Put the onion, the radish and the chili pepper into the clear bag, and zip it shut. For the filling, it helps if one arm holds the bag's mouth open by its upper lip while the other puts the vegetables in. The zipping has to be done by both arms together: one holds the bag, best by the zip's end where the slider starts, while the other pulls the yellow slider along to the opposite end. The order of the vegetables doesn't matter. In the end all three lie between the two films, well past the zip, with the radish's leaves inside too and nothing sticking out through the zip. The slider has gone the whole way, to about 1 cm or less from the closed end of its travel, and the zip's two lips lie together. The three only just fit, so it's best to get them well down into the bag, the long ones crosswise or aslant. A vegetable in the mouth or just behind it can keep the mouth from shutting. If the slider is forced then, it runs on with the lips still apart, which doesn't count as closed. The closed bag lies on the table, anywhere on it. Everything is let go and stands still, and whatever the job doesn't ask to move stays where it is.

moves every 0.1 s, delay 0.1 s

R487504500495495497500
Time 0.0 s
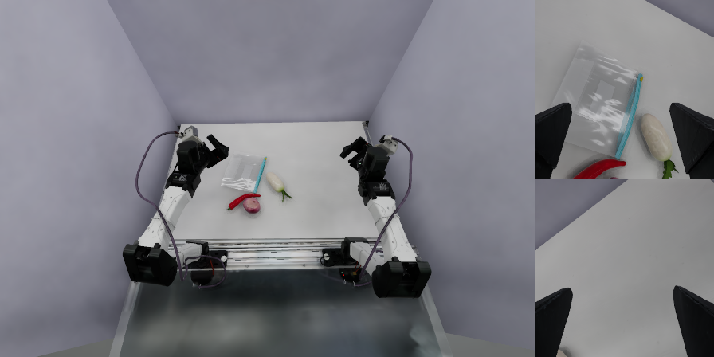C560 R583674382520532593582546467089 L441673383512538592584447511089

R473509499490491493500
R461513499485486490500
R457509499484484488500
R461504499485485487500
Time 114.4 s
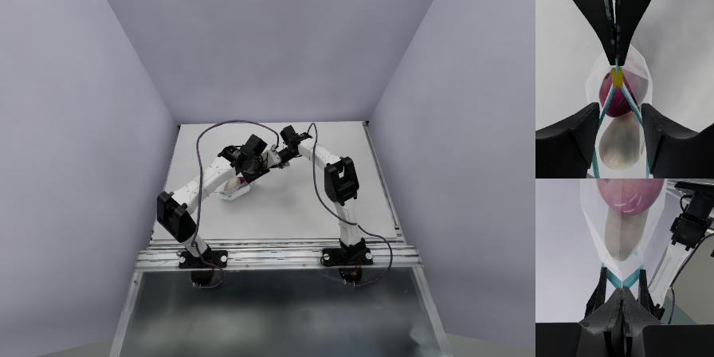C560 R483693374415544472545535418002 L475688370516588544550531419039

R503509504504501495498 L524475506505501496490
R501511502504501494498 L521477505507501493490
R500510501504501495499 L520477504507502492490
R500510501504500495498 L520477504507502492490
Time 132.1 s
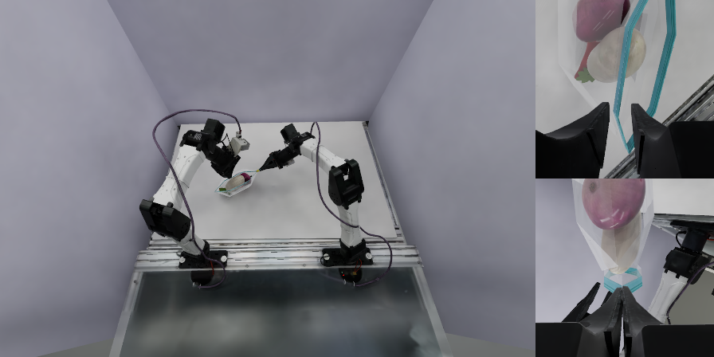C560 R485697375423562485545537418002 L454682364533592523566495425021

R498501497 L498496489521503526495
R498501497 L499494492523503525500
R498501498 L498495497523502522500
R498502498 L497498502522500519500
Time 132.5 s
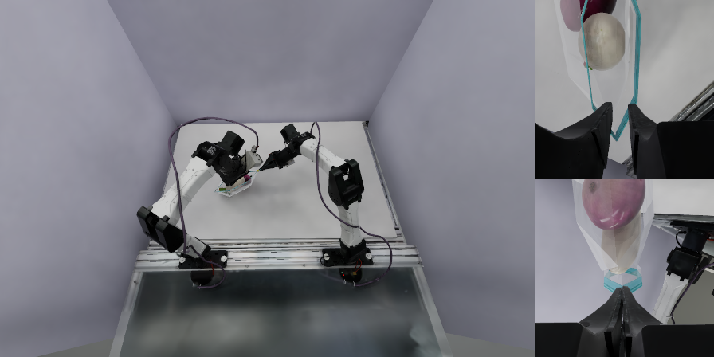C560 R485697375423562485545537418002 L459682356515594531552519417016

R498502497 L491506510518496513500
R498501497 L488512516515494508500
R498501498 L488509519513493503500
R498501497 L490506519512493501500
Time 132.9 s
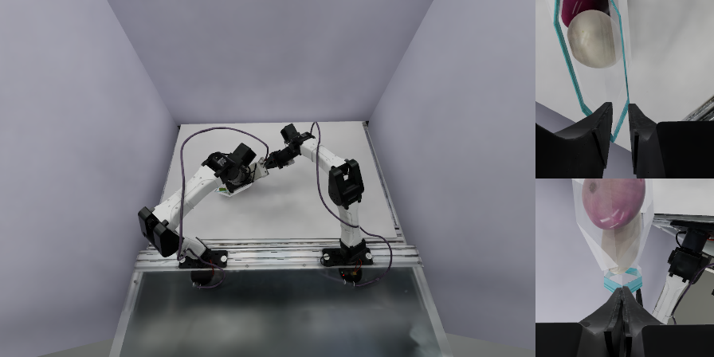C560 R485697375423562485545537418002 L459686354505593537544531416016

R498501497 L491503520512494499500
R498501497 L491503519512494499500
R498501497 L491502517511495500500
R498501497 L491502516510495500500
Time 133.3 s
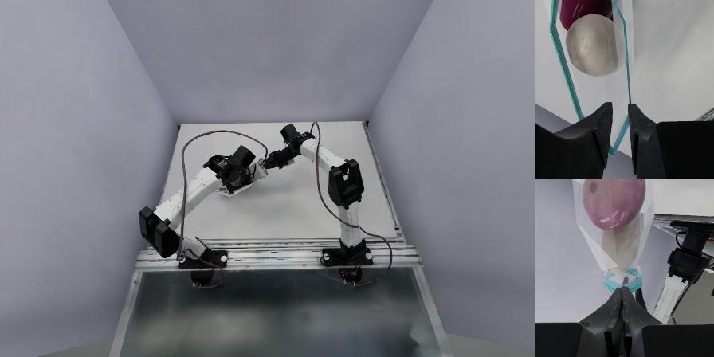C560 R485697375423562485545537419002 L459689356505592539546533417016

R499501497 L491505517509495501500
R499501497 L490507518509495501500
R499501497 L490510518508496502500
R500501496 L491511519508496502500
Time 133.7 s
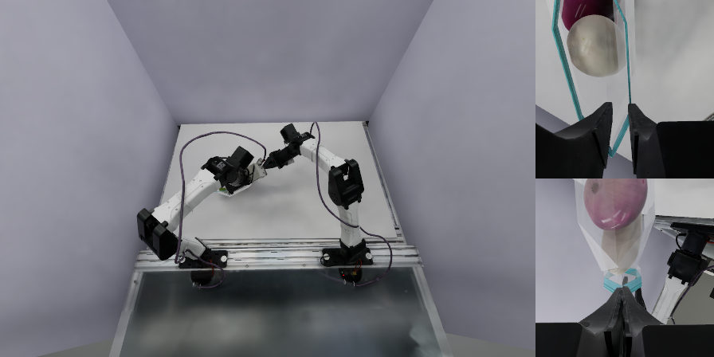C560 R484697376423562486545538419002 L458690356506591541546534418016

R500501496 L492509518507496502500
R501500496 L492508517507495502500
R500499496 L493506516507495502500
R501499496 L493506516507495502500
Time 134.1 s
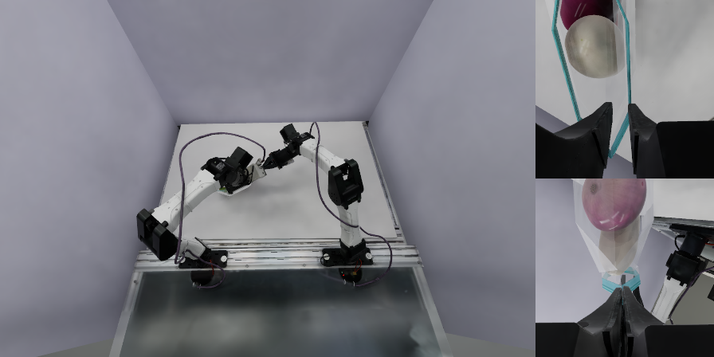C560 R484697376423562486545539420003 L457690357506591541546534418016

R501499496 L493506516507495502500
R500499496 L493506516507495502500
R500499496 L493506516507495502500
R500499496 L493506516507495502500
R500499496 L493506516507495502500
R500499496 L493506516507495502500
R500499496 L493506516507495502500
R500499496 L493506516507495502500
R500499496 L493506516507495502500
R500499497 L495501514507495502500
R500499497 L496497512507495502500
R500499497 L497492510507495502500
R500499497 L498488508507495502500
R500499497 L499484507507495502494
L499482505507495502494
R497499503503500502497 L498485504506495502500
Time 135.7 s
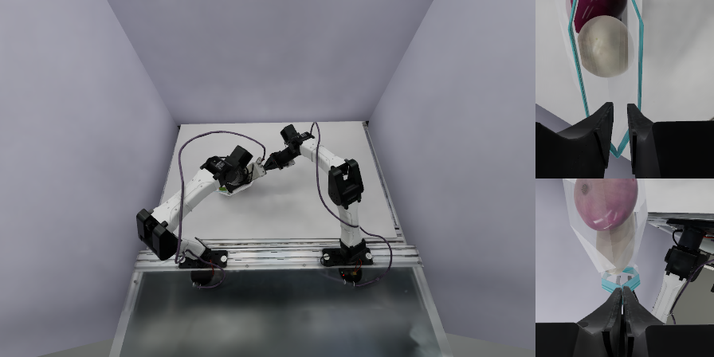C560 R485697374424562483546533418003 L458688357506591542546535418012

R496499505505500502497 L496490504506495502500
R495499507506500502497 L494494505505494503500
R495499507506500502497 L495495506506494503500
R495499507506500502497 L495495507506494502500
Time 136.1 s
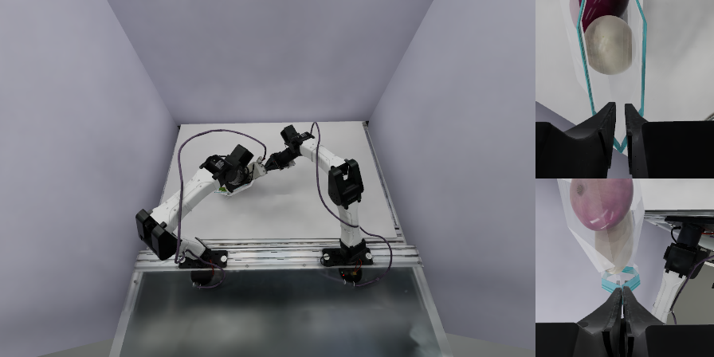C560 R486697373424562481546531417003 L458686356506591542546535418010

R495499507506500503497 L496494507506494502500
R495499508507500503497 L496495507506495501500
R495499508507500503497 L498495506505497501500
R495499508507500503497 L499496505504498500500
